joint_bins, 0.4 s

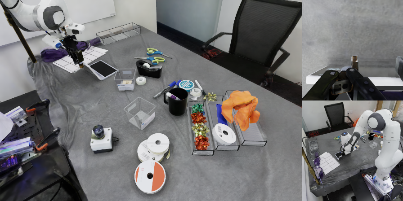R joints 6 17 20 -141 -19 157 31, 420 227 102, 2 -2 -100, -16 99 -2, 56. Camera 267 -716 612, 39 62 -68, 82 -58 -5

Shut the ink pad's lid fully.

129 147 124 165 126 111 122 161
